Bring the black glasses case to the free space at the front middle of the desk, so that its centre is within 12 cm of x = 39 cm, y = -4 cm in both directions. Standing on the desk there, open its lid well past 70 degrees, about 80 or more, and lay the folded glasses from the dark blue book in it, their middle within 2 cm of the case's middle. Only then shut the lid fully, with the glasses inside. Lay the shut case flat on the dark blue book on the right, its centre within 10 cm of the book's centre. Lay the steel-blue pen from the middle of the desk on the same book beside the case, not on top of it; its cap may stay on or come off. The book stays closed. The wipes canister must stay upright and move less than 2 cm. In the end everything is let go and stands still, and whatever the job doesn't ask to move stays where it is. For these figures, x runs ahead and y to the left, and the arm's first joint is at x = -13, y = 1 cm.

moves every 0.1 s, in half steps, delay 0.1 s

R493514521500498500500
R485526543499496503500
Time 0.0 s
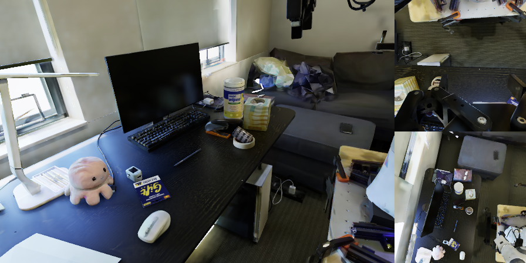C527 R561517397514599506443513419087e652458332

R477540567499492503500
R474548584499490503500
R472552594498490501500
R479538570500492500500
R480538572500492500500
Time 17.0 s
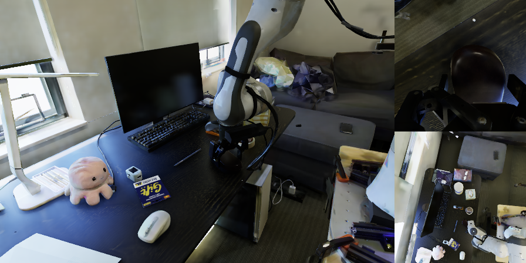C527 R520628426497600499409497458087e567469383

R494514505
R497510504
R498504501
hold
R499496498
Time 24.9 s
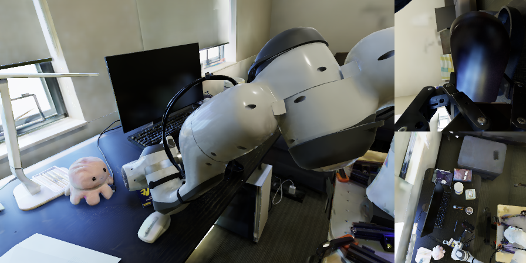C527 R512612431577516562486599493065e540532334

R484494503505496496522
R487498502503496496522
R491500500500498500512
R496500497
hold
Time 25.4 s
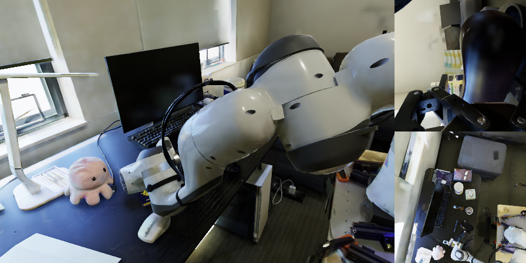C527 R509612431576513564488599494087e539534335

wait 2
R504500498
R503500496
R503500496
R503500496
R505510497494500510500
R505518497492500520500
R506526499487500528500
R510530497485502534500e502422490
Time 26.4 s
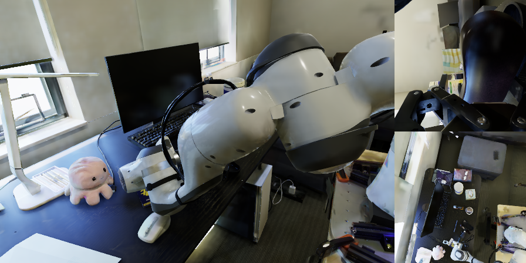C527 R509613432575517564484598492087e539532335

R509526491484502536500e502418490
R506528486484502536500
R498526477485504534500
R490522471486504531500
R479514466486504531500
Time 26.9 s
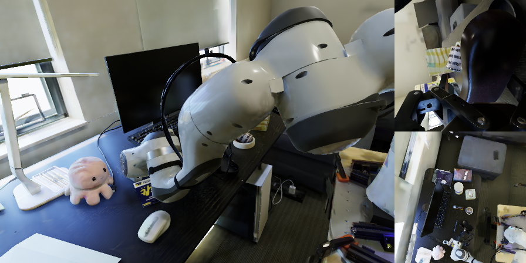C527 R507615433571532562470594485087e539524334

R469506464486502531500
R473478467483502539500
R476450469479502548500
R490430474475504554500
R503418474473504558500
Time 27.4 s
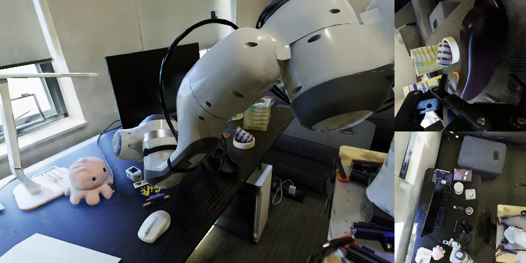C527 R500611431563549560453586478087e541513333

R519422475468504558500
R532432475466502559500e591306518
R547442477465502557500e602312532
R557448479465500557500
R565452484465500557500
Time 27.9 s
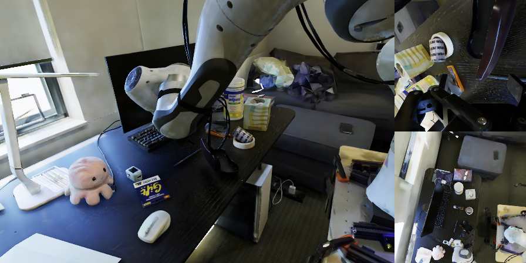C527 R500594433541577550426560469087e554483335

R573456485465498557500
R558476477472498543500
R540494467478496528500
R517506463486496516500
R503508470495494507500
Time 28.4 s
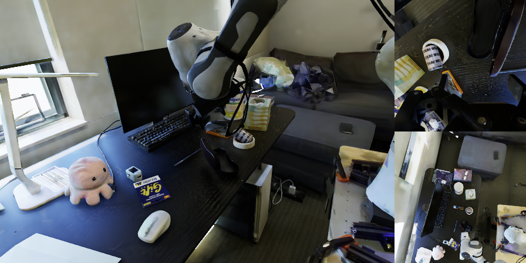C527 R509588433522590537414536463087e568464342

R499506480498494505500
R498504487502496504500
R501504493
hold
hold
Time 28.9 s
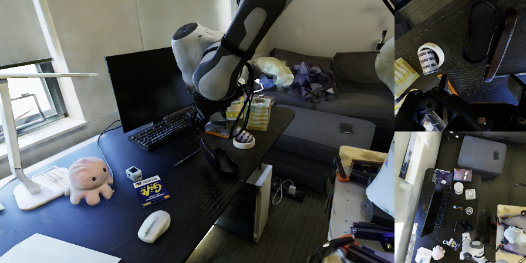C527 R509589431520590538415535460087e570462343

R501496502
R498496501
hold
hold
hold
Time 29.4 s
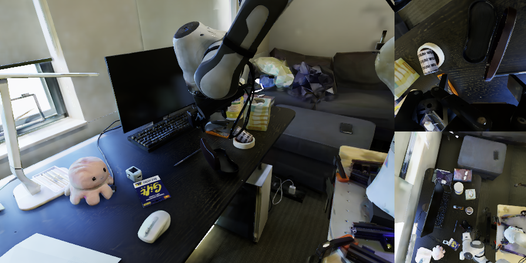C527 R509588431519591537414534461087e571462343

hold
hold
R517500521501502502500
R535498541502504504500
R554496561503506505500
R564496571502508508500
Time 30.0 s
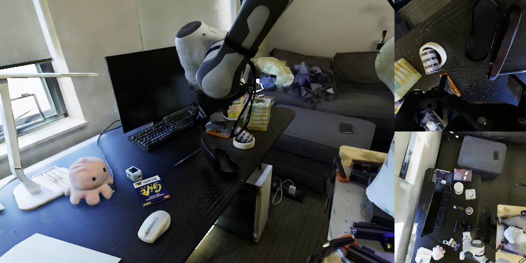C527 R511588434519590538414534463087e571461344

R566496572501508511500
R565496571499506512493
R564494571499506512493
R564494571498506510495
R544496550499502507500
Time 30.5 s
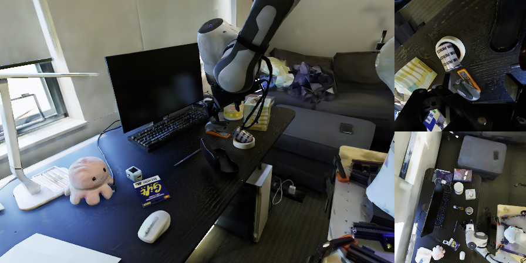C527 R524587447517590539409530471080e573460348

R543496552499502507500
R545494556500502509500e517486540
R556494569500502509500
R544494554499502507500
R546492558500502509494
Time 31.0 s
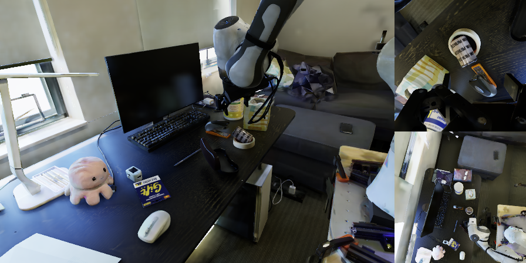C527 R535586459516590540407526476080e575458355

R547492560500502509494
R556492569501502511500
R544494554502502508500
R545494556500502509500
R544494559500502509500
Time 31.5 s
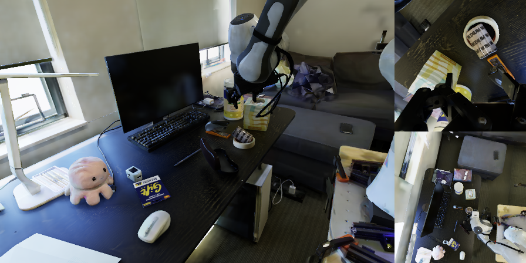C527 R544585469513591540404522481074e577457361

R552494570500504509500
R541496556502502508500
R540494560500502509495
R540492563501502511495
R547492573501504511500
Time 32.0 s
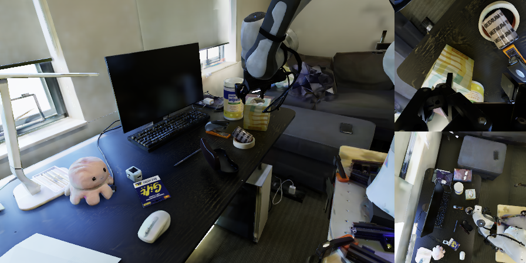C527 R554585479511591541403518485069e579456368

R536490560502504508500
R537490567502504508500
R535492572502504508500
R543494584503506510500
R533496568502504508500
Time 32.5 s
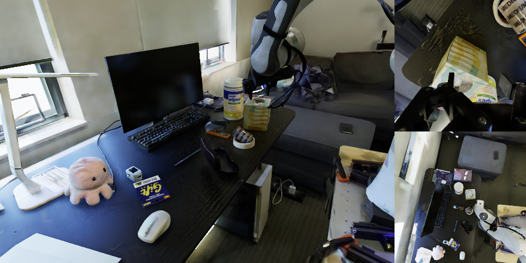C527 R562584489508591541402514489069e582456375

R536498574503504507495
R533502577503504507495
R538504588503504507500
R531506574
R533512582502504504500
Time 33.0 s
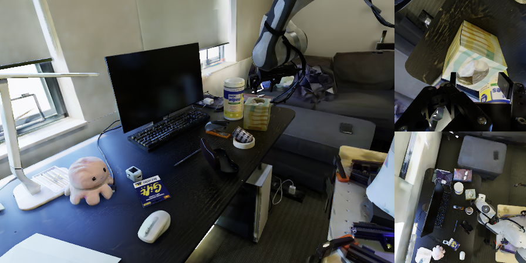C527 R570582502504590543400508494064e585458384

R531520587502506504500
R533526600502506504500
R529528582
R526534585500504500500
R521538590501504502500
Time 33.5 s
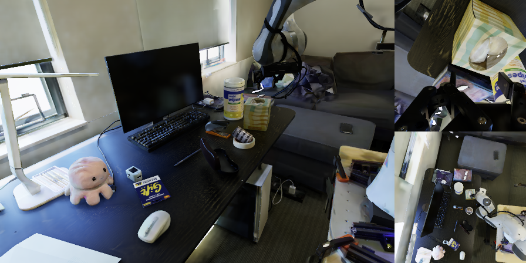C527 R575582514503590544400504498064e587461393

R522540600500506504500
R518538582
R518544587499504503500
R512548590497504504500
R511552599495504504500
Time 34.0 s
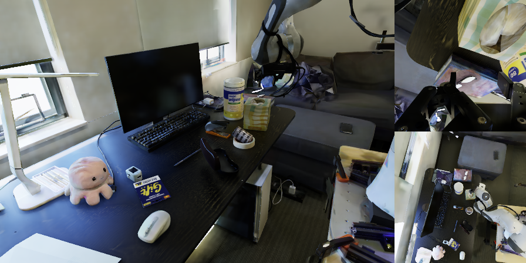C527 R579584528502588547400501502064e587467402

R508550581495504503500
R506554586495504504500
R501556589495504504500
R500560600496504506500
R499556580495502504500
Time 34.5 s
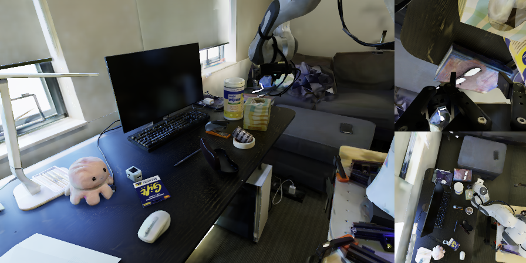C527 R580587542502588548400499506064e587475411

R499560585495502504500
R495562589496502506500
R493564595496502506500
R493560581496502506500
R494560574495502507500
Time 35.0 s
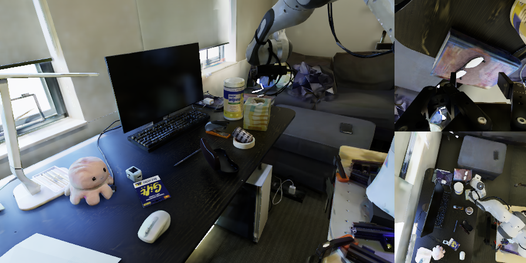C527 R581590555502587549400498508064e587486419

R491558564495502507500
R490554558495504509500
R492552553495504509500
R492550544495504507500
R493550537495502507500
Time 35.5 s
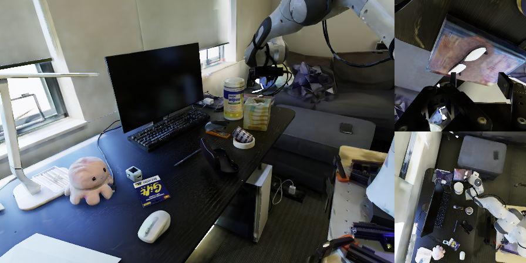C527 R580593564501587549401496509064e588495425

R493548532495502507500
R493546528495502507500
R493546526495502507500
R493546526495502507500
R494544519495502507500
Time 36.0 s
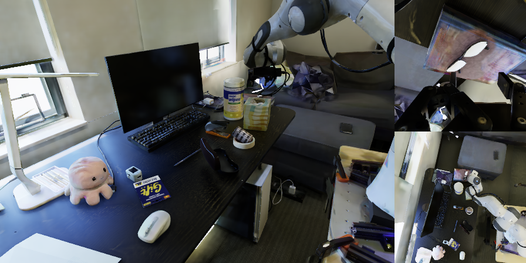C527 R580595569501587549401496510064e589500428

R495542513495500507500
R496542506495500507500
R495540504494500505500
R495538503494500505500
R494538501494500505500
